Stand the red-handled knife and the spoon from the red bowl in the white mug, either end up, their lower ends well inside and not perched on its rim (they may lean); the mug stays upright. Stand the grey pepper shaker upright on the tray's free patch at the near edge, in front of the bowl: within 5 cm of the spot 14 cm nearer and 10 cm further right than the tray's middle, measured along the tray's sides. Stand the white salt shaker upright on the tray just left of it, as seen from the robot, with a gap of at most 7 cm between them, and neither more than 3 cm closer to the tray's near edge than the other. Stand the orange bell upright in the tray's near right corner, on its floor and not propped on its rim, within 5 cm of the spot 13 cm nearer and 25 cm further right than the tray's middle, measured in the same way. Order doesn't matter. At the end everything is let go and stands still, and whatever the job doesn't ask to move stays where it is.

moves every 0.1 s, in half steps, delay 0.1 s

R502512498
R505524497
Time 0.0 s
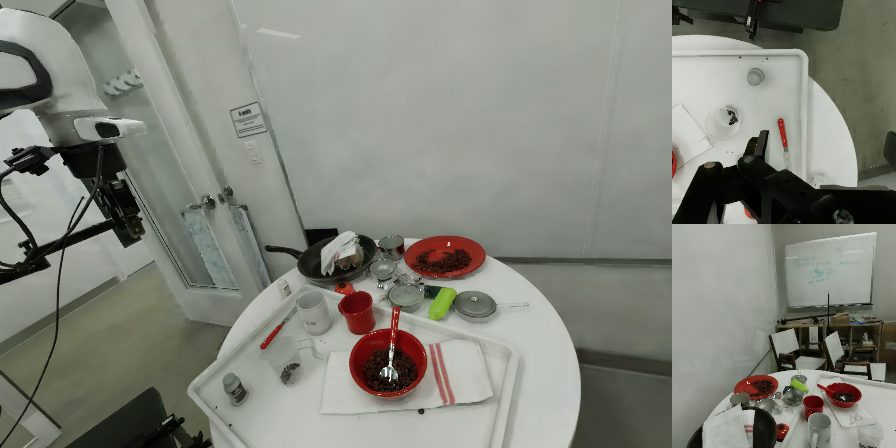C523 R389536366492600499422494562083e345458259

R512554491500496498500
R520580489502494498500
R529616483503492495500
R536642478503490493500
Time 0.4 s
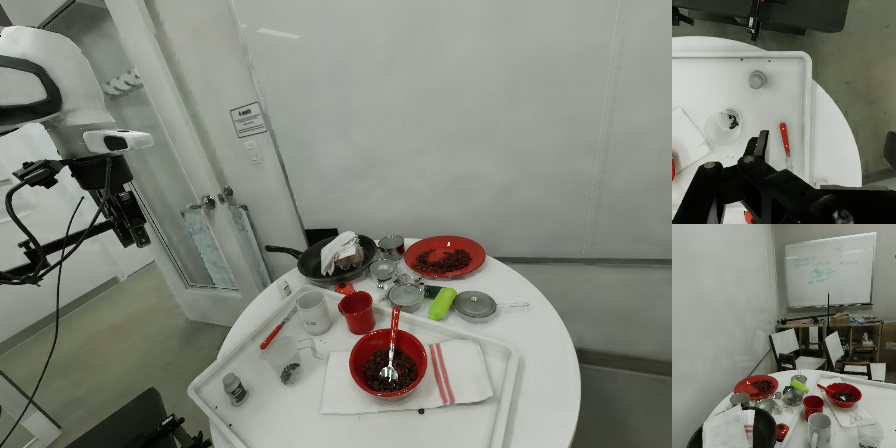C523 R391545365492600498421495561083e346458260

R539658473503488493500
R542666470503488493500
R544666469502486491485
R546666469502486491485
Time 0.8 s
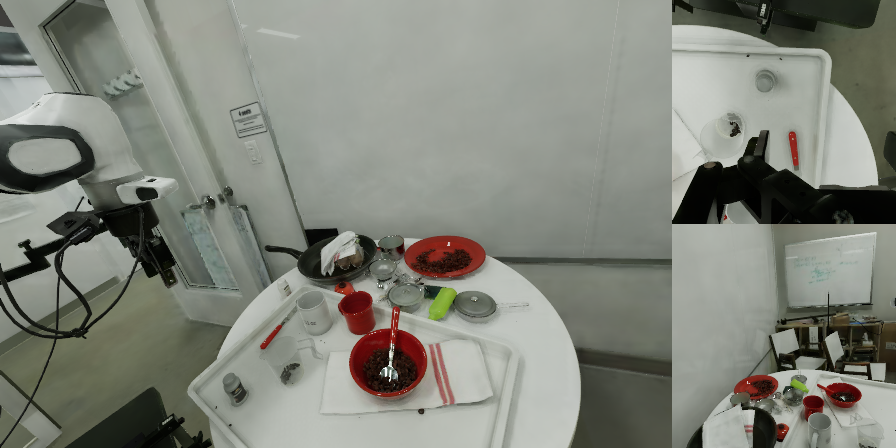C523 R396572361495600499418496557075e351455267

R547666471500486492488
R547666471501488494500
R545666473501488494500
R546666475499488496500
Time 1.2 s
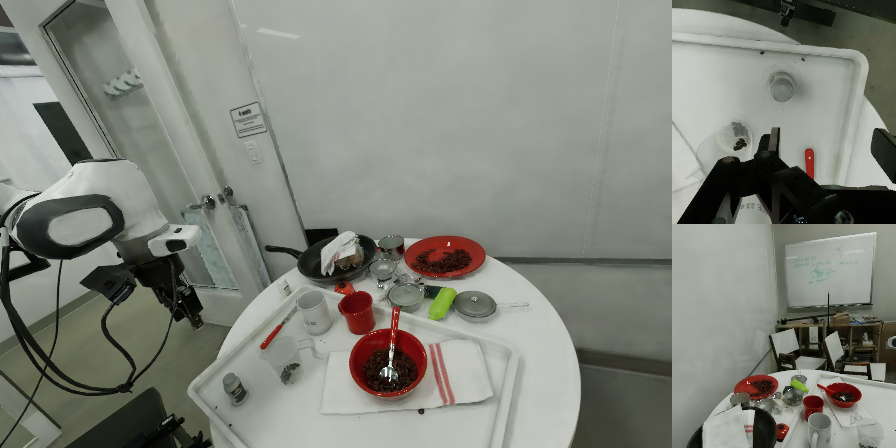C523 R401596357498600500415499552068e361454282

R539650481499490496500
R534634486500490498500
R527600492500492500500
R522574497
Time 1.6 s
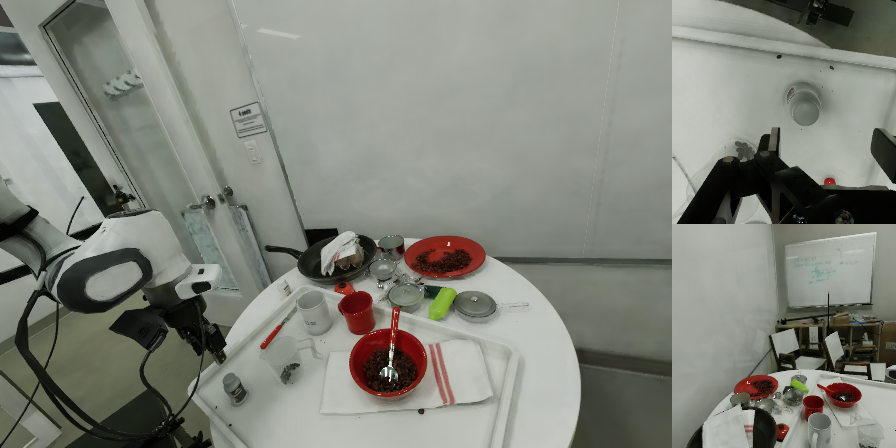C523 R404614353499600499413500549068e373455298

R519540504
R518518508
R518504508
R518498506
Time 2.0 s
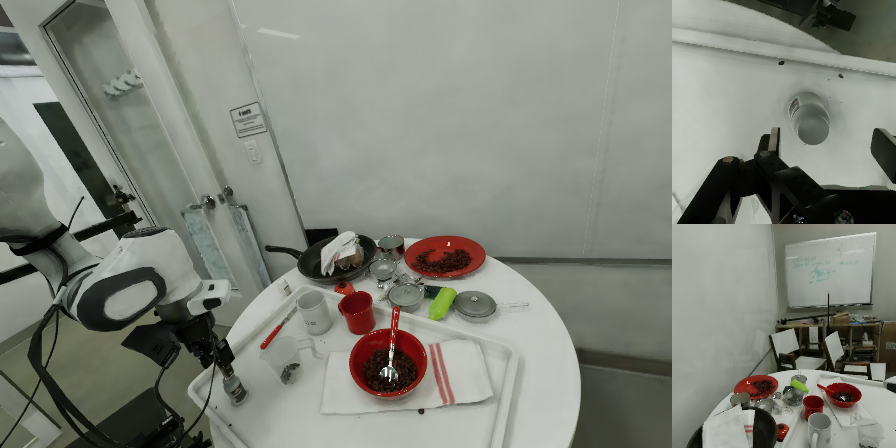C523 R404618354498600498413499549068e379457304

R517498502
R516498500
R514500499
R510500500
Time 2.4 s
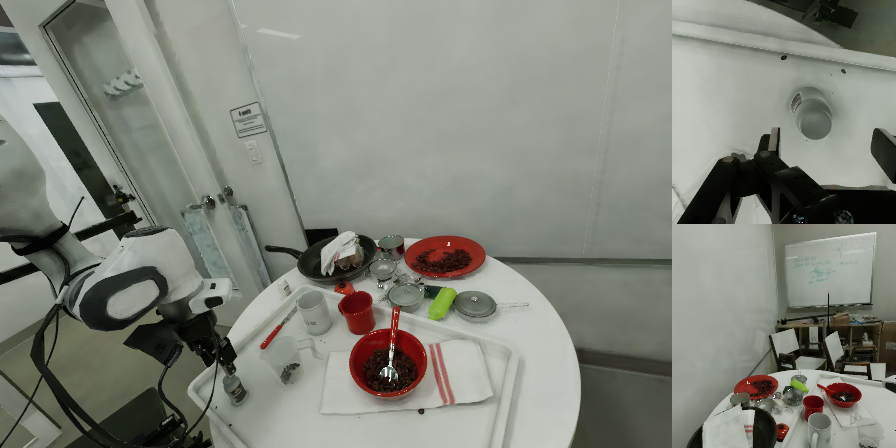C523 R406618354499600499412500548068e379457304

R504500499
hold
hold
hold
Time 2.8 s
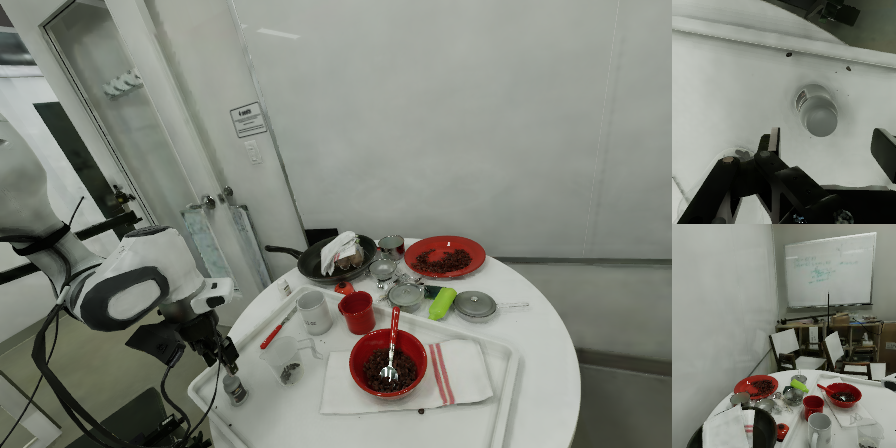C523 R406618354500600500412500548068e380458305

R498512502
R501524504
R499548504
R499570504
R495574505
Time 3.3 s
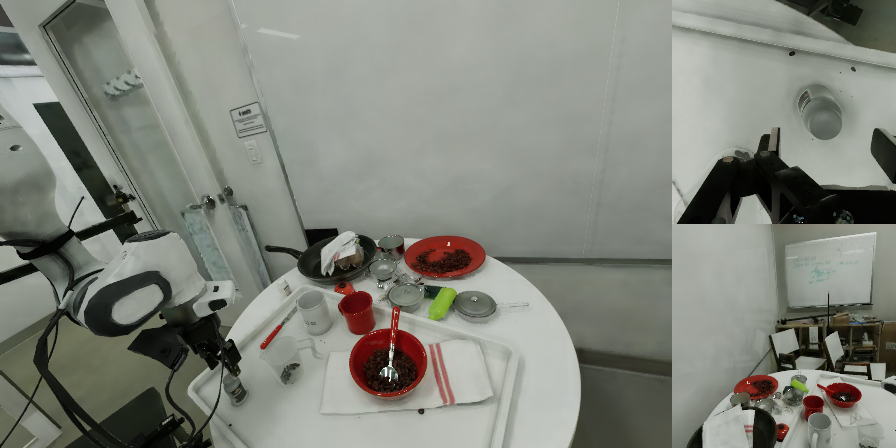C523 R407622354500600500411500546068e383460308

R493572506
R492558508
R494544508
R493530506
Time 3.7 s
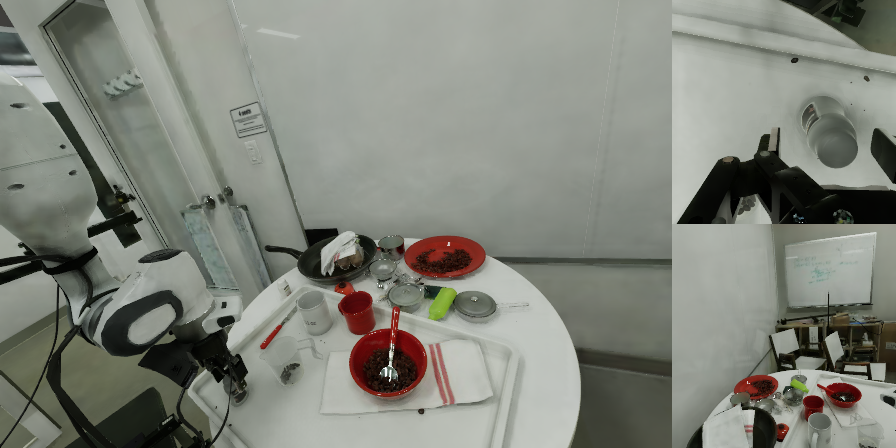C523 R407632353499600500411499546068e390465317

R493520506
R495512505
R495506507
R495502507
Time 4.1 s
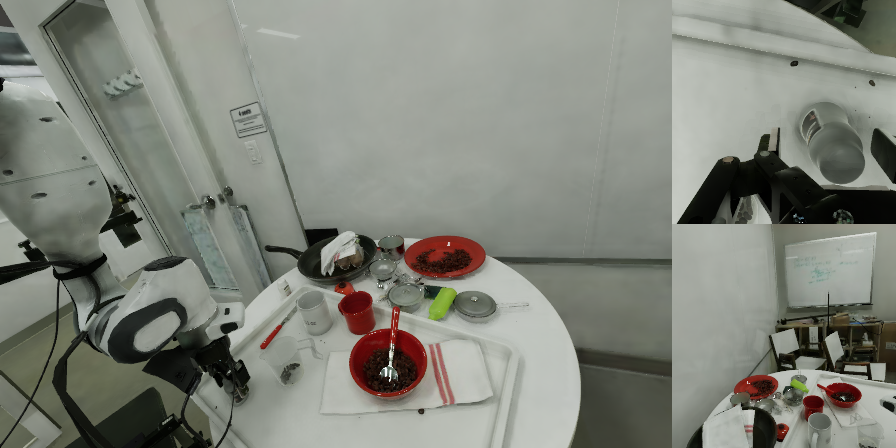C523 R407634353499600500411499547068e392468320

R495500507
R495498505
R495498505
R495498503
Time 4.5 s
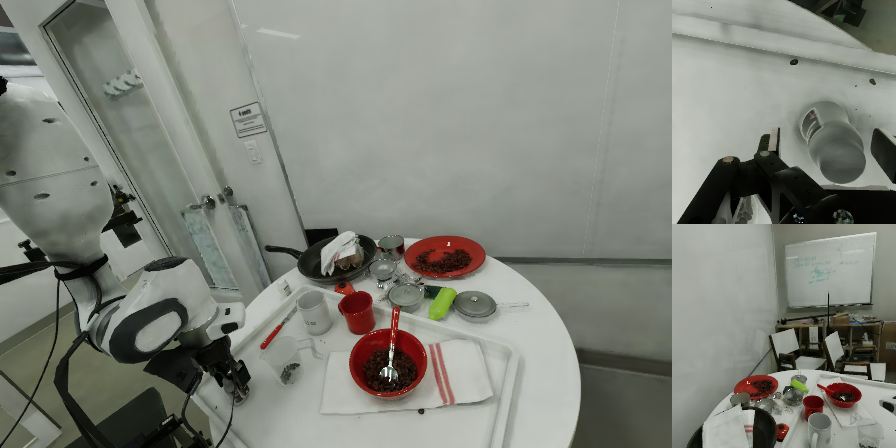C523 R406634354499600500412500547068e391468320

R497498503
hold
hold
hold
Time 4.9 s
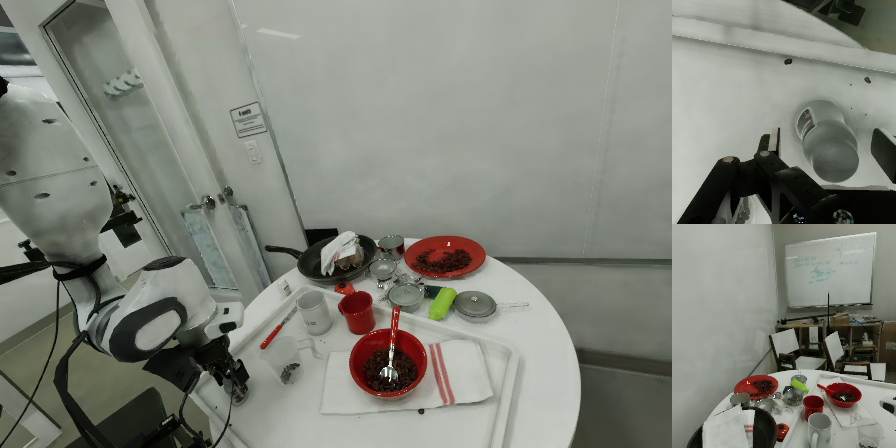C523 R406634354499600499412500548068e391468321

hold
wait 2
R500498500500500498460
R500498500500500498460
R498498500500500500460
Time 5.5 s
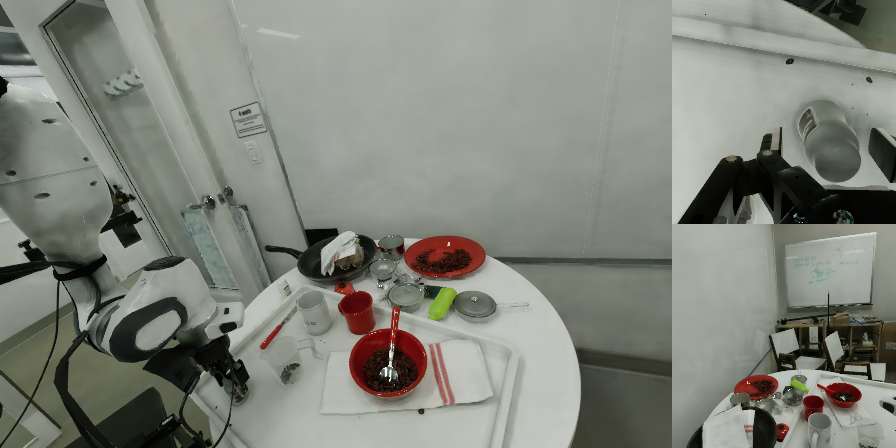C523 R406634354500600499412500548050e391468321

R498498500500500500460
R500498500500500500460
R500498500500500500461
R500498500500500500461
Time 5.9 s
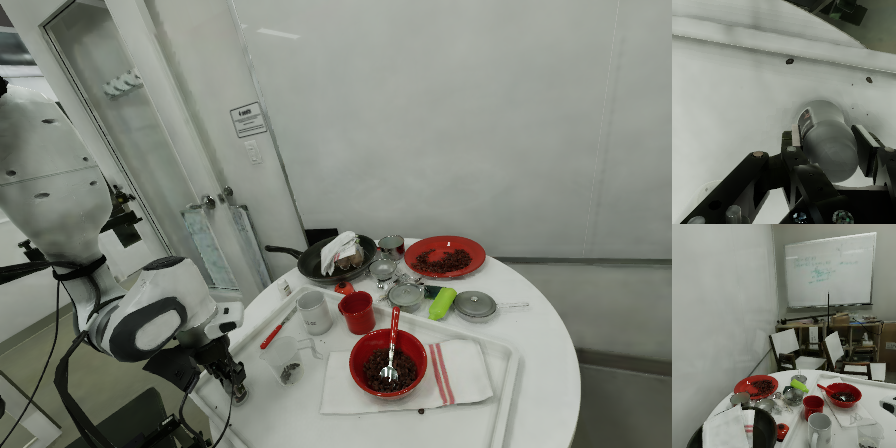C523 R406634354500600499412500548039e390468321

R500498500500500500461
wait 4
R500486500
R500472500
R501438496
R502408489498502500490
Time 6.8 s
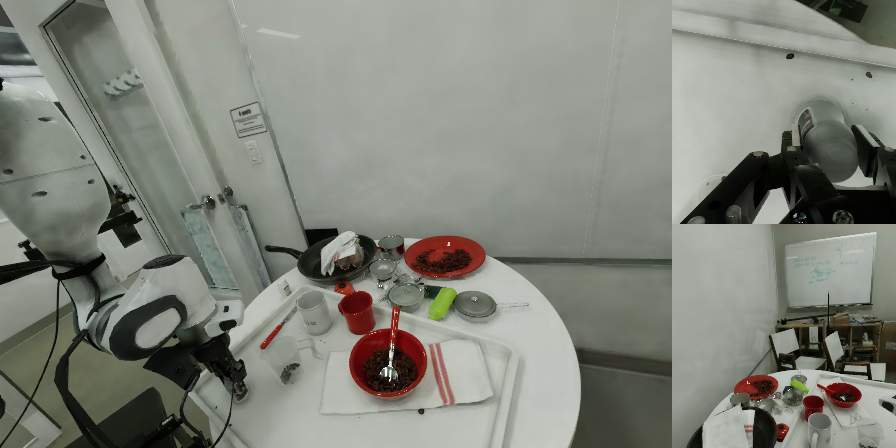C523 R407632355501600500412501548039e388465317

R525378468498512502490
R549358446498522500490
R582364420500530500490
R601378403500536500490
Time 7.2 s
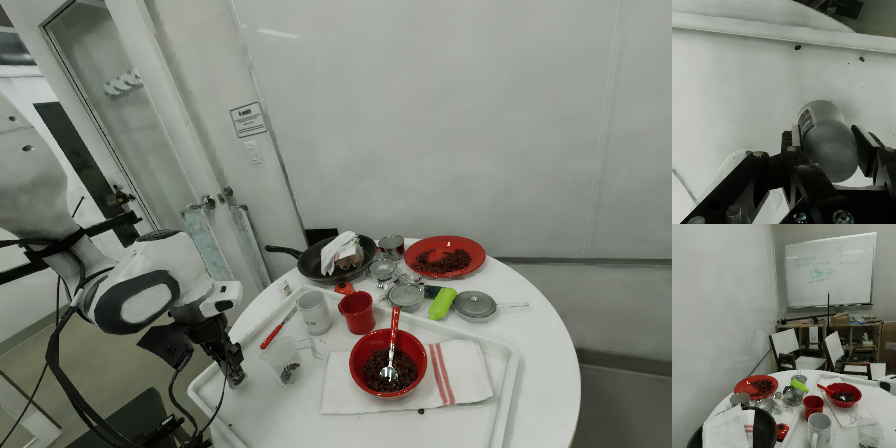C523 R416613351501600500419501558039e379457301

R613408392500542500490
R618434389500546502490
R625464390501546504490
R628486393499546504490
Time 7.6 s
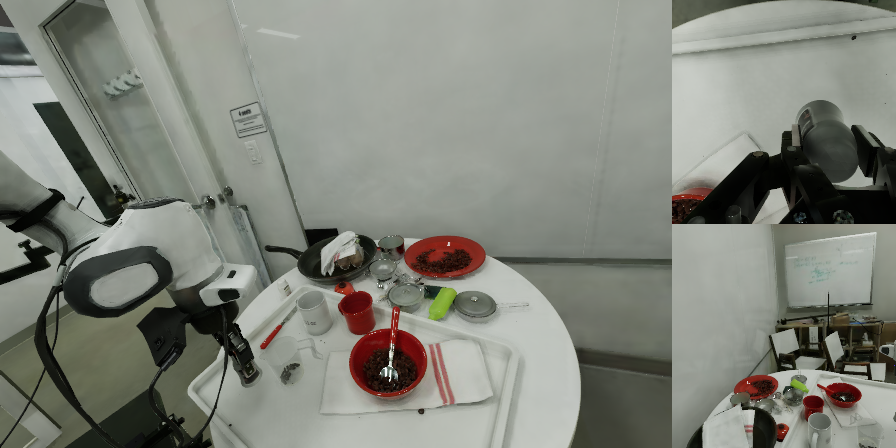C523 R433603337502600501434501575039e374453289

R633512398497546505490
R636534402497544505490
R630574411495542507490
R623606419495540507490
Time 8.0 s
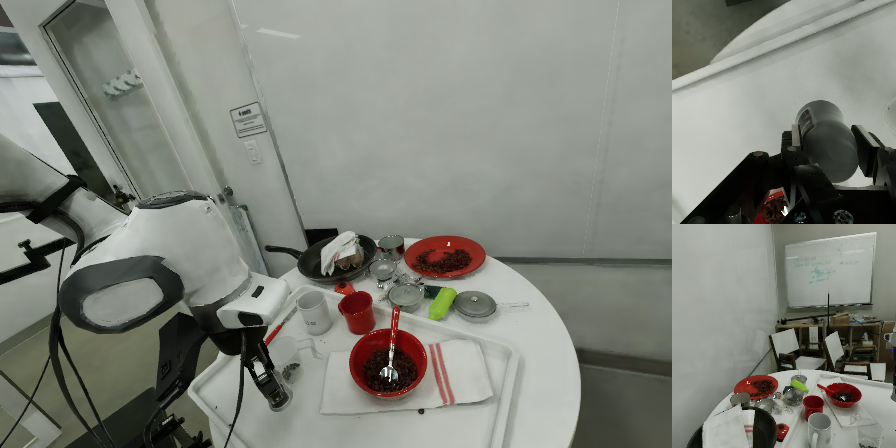C523 R454604320502600501457500590039e383456289

R601636440497530505490
R579656460499522504490
R550646478499512504490
R531628493499506504490
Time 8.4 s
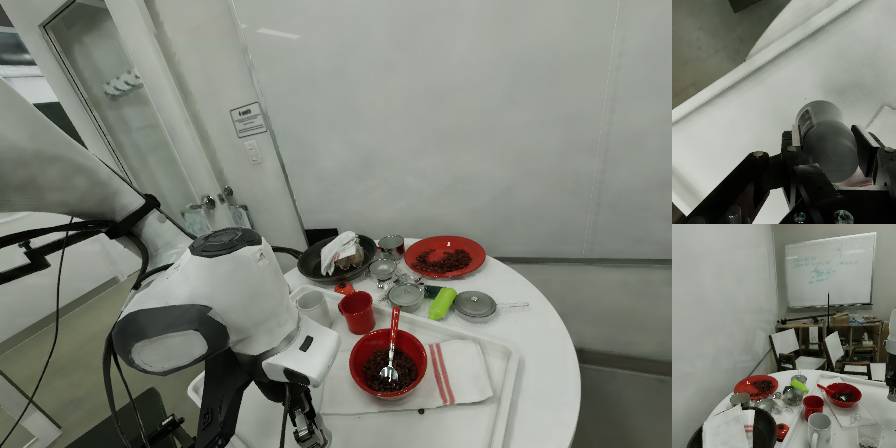C523 R464621313500600500469500595039e400462295

R521596503
R516570507
R512550506
R509538504
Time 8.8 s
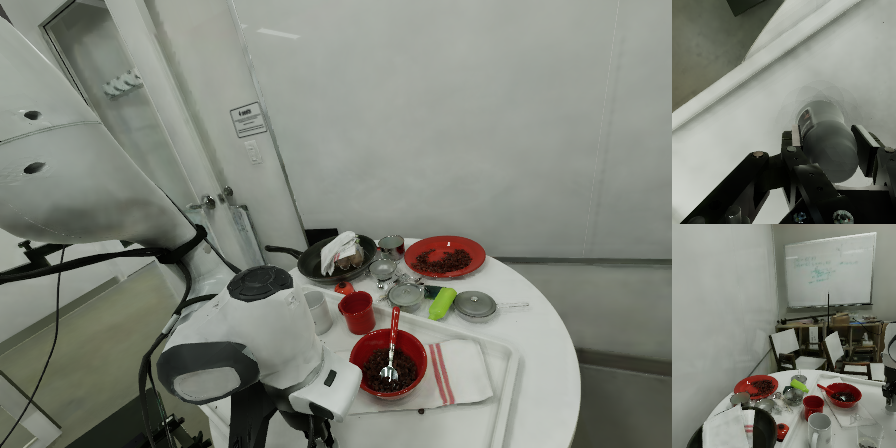C523 R465630313499600499470501595039e410468299

R507532503
R506530501
R504528501
R504528501
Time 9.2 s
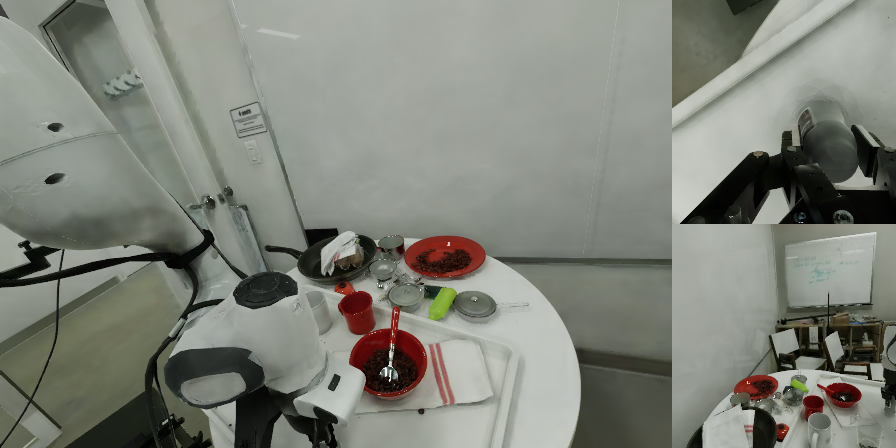C523 R465631313499600499470501595039e412470300

R504526501
R504524501
R502522502502498500529
R502520502502498500529
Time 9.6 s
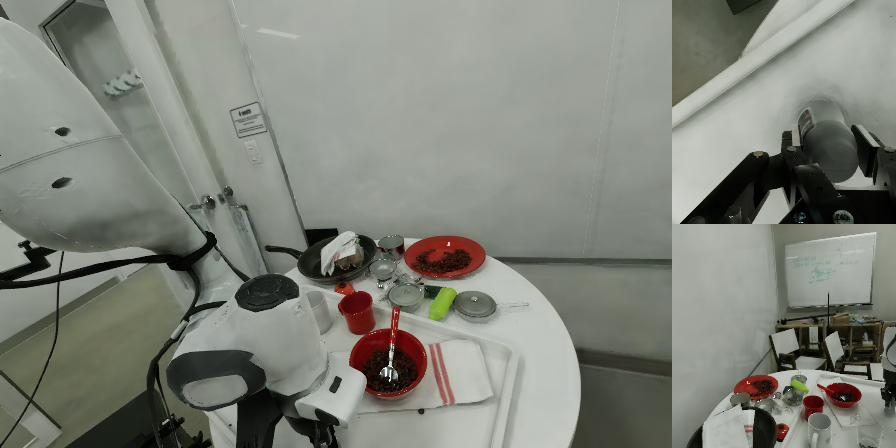C523 R465632313499600499470501595039e413471300

R502518500502498500529
R502514500502498500522
R502508500500500500513
hold
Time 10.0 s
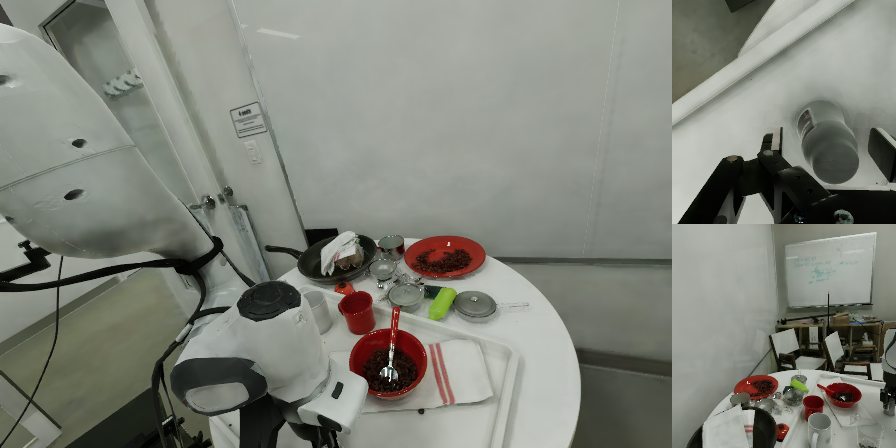C523 R466635313500600500469500595068e415472300

hold
R500496502
R498496500
R498496500
R496496501
R496496501
R496496501
R498496498
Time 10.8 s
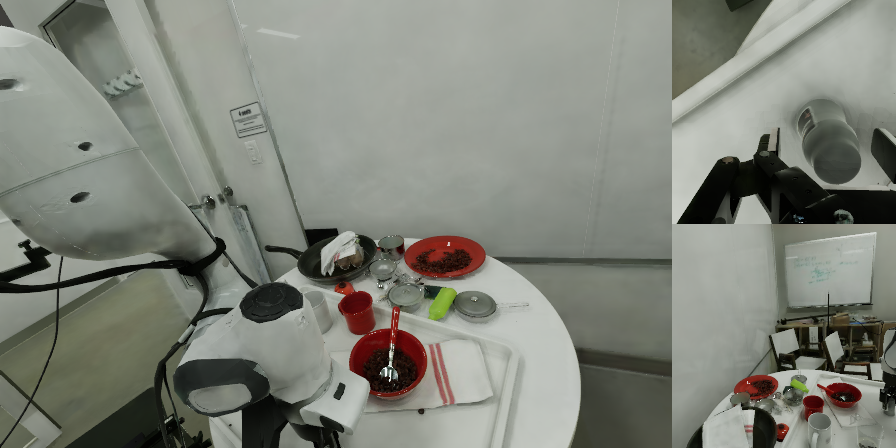C523 R466635314500600500468500595068e416473300

R497496497
R499496496
R497496497
R498496498
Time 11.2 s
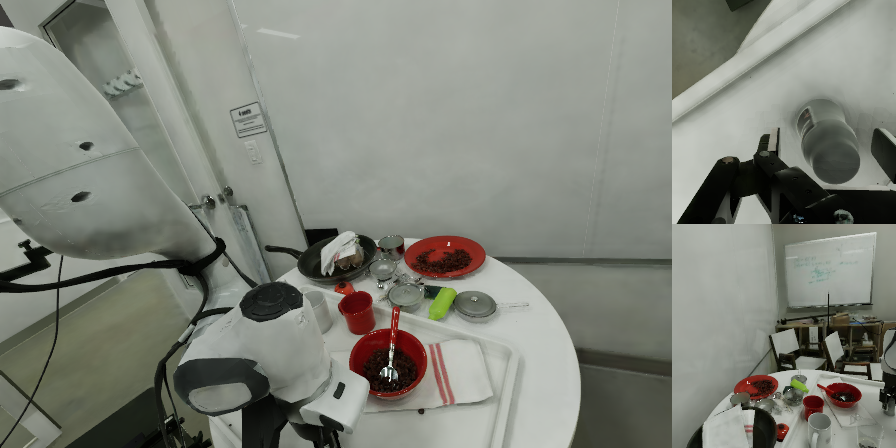C523 R466635313500600500469500595068e415473301

R498496498
R498496498
R498496498
R496496499
R496498501
